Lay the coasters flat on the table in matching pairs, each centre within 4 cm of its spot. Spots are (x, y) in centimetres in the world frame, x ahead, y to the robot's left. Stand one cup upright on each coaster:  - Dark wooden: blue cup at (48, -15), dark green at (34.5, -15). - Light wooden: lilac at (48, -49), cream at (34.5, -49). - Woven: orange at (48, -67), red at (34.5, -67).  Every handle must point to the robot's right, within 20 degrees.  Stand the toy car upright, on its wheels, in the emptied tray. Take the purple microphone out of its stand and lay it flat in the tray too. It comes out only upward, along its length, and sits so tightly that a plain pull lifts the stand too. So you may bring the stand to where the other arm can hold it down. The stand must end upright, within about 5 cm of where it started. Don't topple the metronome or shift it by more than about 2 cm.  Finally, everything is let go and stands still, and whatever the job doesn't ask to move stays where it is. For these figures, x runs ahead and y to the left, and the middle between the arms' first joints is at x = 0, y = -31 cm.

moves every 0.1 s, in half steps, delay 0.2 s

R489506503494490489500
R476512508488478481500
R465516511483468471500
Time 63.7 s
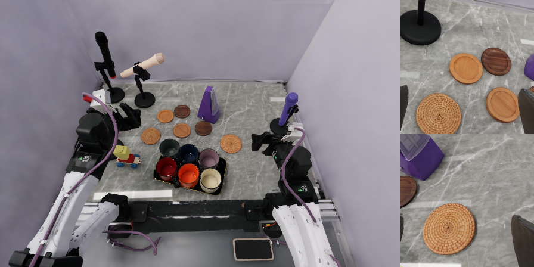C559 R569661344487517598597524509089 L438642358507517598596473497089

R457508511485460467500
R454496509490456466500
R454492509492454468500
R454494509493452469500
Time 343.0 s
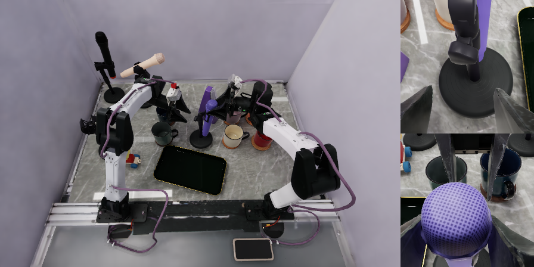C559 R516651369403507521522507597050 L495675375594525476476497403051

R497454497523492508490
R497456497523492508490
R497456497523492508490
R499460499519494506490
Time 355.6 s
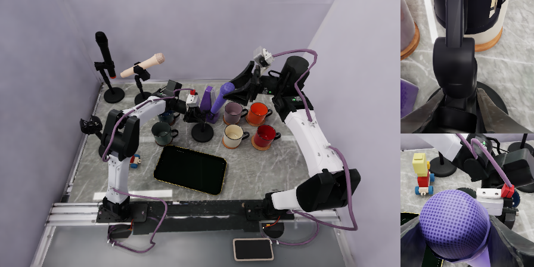C559 R526617360401501513513502599049 L513683377594527480479502402023

R492526523496506499490 L503500497
R491532524494506497490 L504500496
R492532526496506499490 L503500497
R492532526496506499490 L503500497
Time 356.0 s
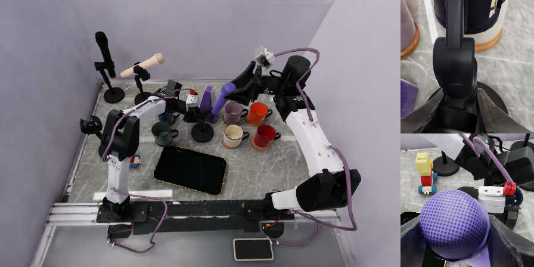C559 R527616360401501512512503599049 L513683376594527480478503402023

R491532524496506499490 L503500497
R492532523496506499490 L503500497
R492532523496506499490 L503500497
R495528520496504499490 L503500497
R496516513 L503500497
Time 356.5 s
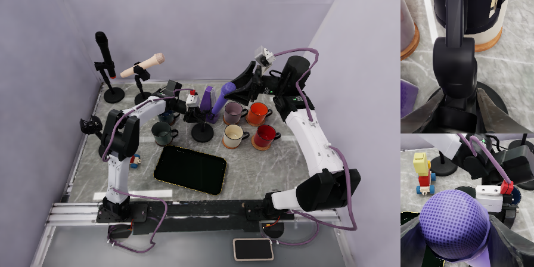C559 R527618361401501515515504599049 L513683376594527480478503402023

R497504503 L503500497
R499498499 L503500497
L503500497
R500496497 L503500497
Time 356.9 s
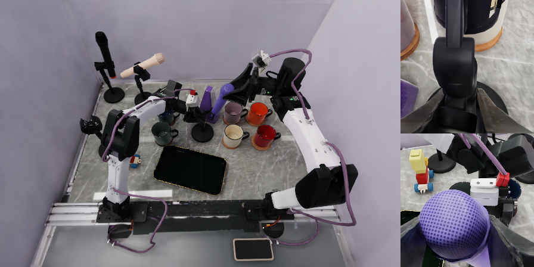C559 R527621363401502515515507599049 L513683376594527480478503402023

R500494497 L503500497
R500494497 L503500497
R501482496 L503500497
R504472493 L503500497
R508454491 L503500497
R509438487 L503500497
R514420483 L503500497
R515416481 L503500497
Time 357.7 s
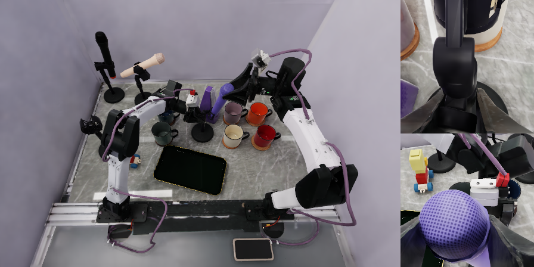C559 R527618363401502515515506599049 L513683376594527480478503402023

R515418481 L503500497
R518424481 L503500497
R517456488492498500490 L503500497
R513486495486498498490 L504500498
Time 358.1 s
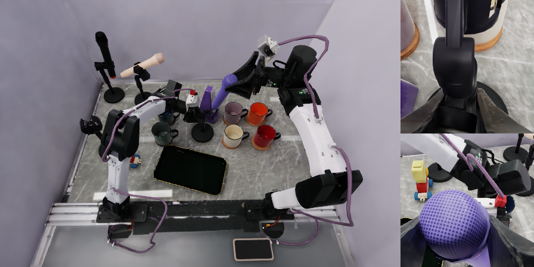C559 R527604360401500515515499599049 L513683376594527480478503402023

R510506498483498498490 L503500497
R507508498484498499490 L503500497
R507502496487498499490 L503500497
R508498494490498502490 L503500497
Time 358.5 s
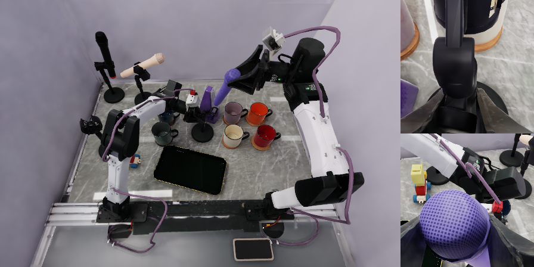C559 R528603360401501516516501599049 L513683376594527480478503402023

R507498496492498500490 L503500497
R504498496494498500490 L503500497
R501498496 L503500497
R498498496 L503500497
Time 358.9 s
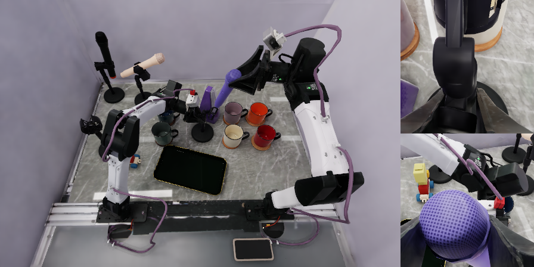C559 R529603360401502516516503599049 L513683376594527480478503402023

L504500498
L504500498
L503500497
L503500497
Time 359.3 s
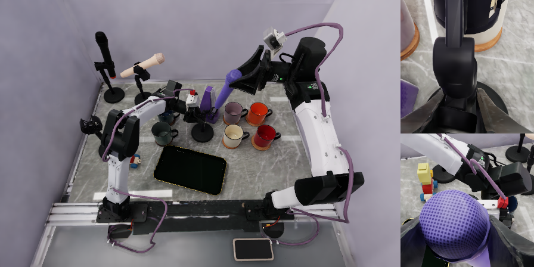C559 R529603359401502515515505599049 L513683376594527480478503402023

L504500498
L504500498
R503496491 L504496498497500500530
R506492481 L503494497497500500530
R503492476499502499490 L504494496497500500527
R502492469499504499490 L508488488493504496500
R493492461497506494490 L494478486489504495500
R487492455498508493490 L478470488487506493500
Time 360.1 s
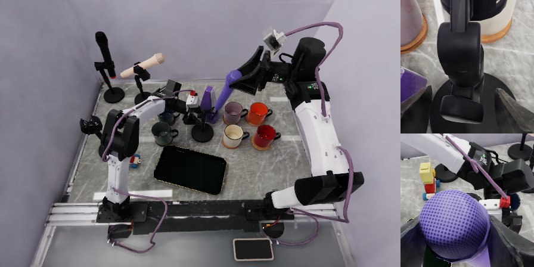C559 R529604359401503515515508598049 L512685379594531484480507402052

R476508456495510487490 L453454492486506495500
R467526456492510482490 L438436494486506492500
R466536460489510479490 L440430491484508491500
R468554464486510474490 L441436472476504494500
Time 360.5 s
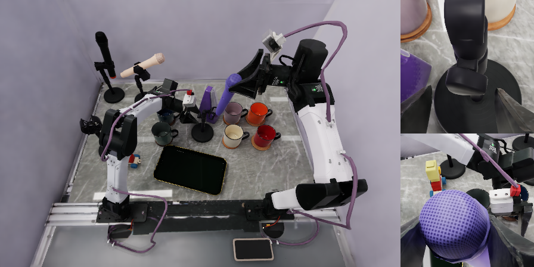C559 R527604354402508518519512597049 L504682382593533486482510402052

R472566466485510469490 L443440458469502495500
R476564467488508469490 L453448451465500497500
R480572465488504466490 L450438448463492498500
R483578465486502465490 L449432447463484504500
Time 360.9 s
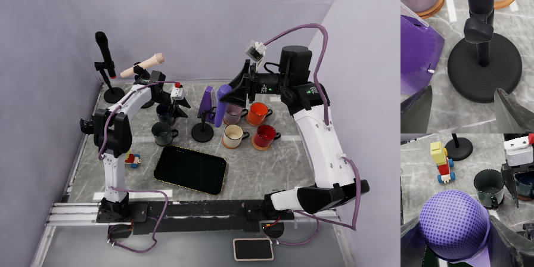C559 R521613349404522519524520595049 L492677383592537488484507402052

R486568471489500468490 L460434446466482504500
R486578471486498468490 L460430443466478507500
R486586474483496465490 L460436440462474508500
R488578478486494471490 L469452446463476507500
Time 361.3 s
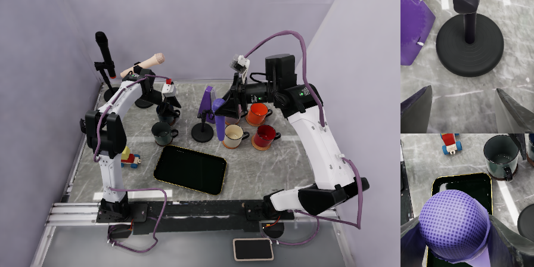C559 R518622344409537517527524593049 L483672381591541493492501400052

R489588473483492468490 L466460446461470507500
R491594472482490467490 L464460445461466507500
R492586471483490471490 L473462450463470504500
R493596466479488467490 L469454454469466504500
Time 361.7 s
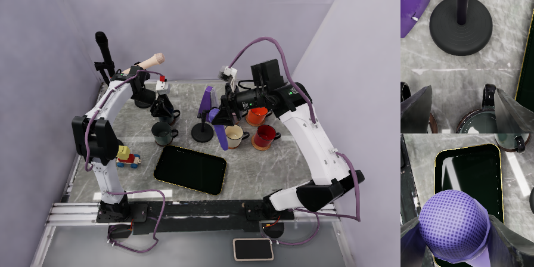C559 R516632341414550511529528592049 L475669376587549500505491401052

R496602463478486465490 L467456456470464502500
R496586466481488471490 L475466457470468500500
R499594460478486468490 L470460459473464499500
R500596456478484465490 L469458460474462498500
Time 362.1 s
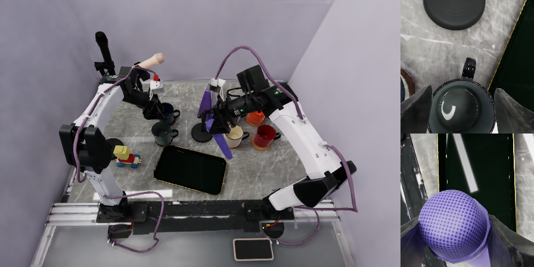C559 R514643337422562501528534590049 L467665371583555509521485403052

R502582460481484471490 L478466463476466497500
R503588453478482468490 L472460460479462496500
R508592450476482464490 L469460457479458496500
R508574456481484471490 L478466463479466494500
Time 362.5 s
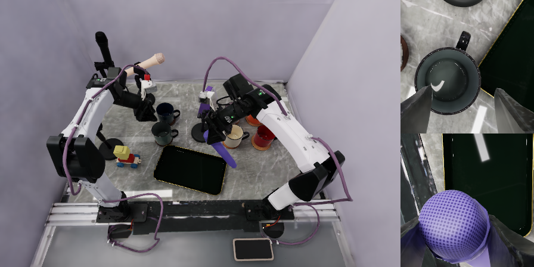C559 R513653333431571491529539588049 L460662368578560519536482409052

R508582450478482465490 L472462460480462495500
R511586447478482463490 L466462457480458495500
R511594439475478457490 L456464445477450495500
R513600433473476453490 L448460438477446495500
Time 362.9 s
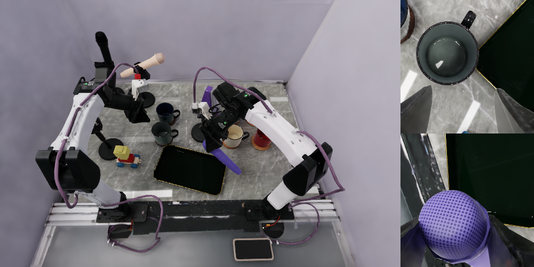C559 R513663329442579481529542586049 L452659364570565529552481417052

R515596437476474450490 L451460435479446494500
R515590440481472450490 L454466435477446492500
R511580447488470451490 L454474435477446492500
R504570455494470453490 L454478435478444491500
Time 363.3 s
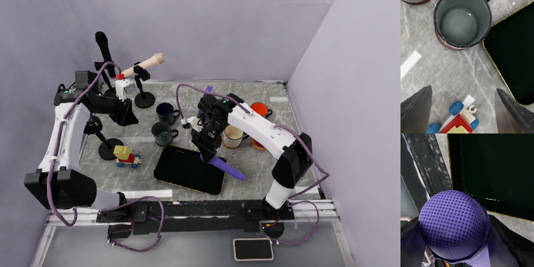C559 R511676322462586467529546584049 L439653357557569545572483433052

R490556469504470457490 L455480436481444491500
R478544482514470461490 L458482436483444492500
R460534493524470465490 L460484440484444491500
R450530497532470469490 L463486443487444491500
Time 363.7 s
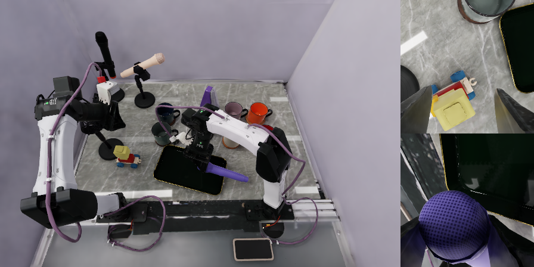C559 R507687318484591463524540588049 L428650349540573556588486455052

R442524500536474473490 L464490447488446489500
R441522502537478478490 L469492452488448489500
R462514503530484479490 L482494464491460486500
R462516503529488483490 L483496468493460488500
